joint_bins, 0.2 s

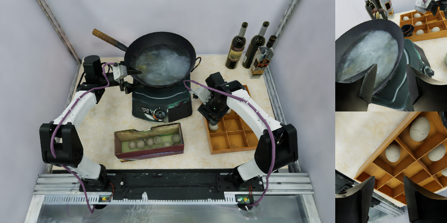R joints 22 86 71 -63 -3 -28, 263 -207 125, 17 15 -98, 76 -65 3, 53. L joints -4 90 68 2 71 39, 390 122 262, 23 -97 -11, -93 -19 -32, 57. Camera -154 -25 959, 48 3 -88, 0 -100 -4

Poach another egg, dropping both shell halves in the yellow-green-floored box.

122 131 116 142 127 121 154 125 150 146 145 134 121 168
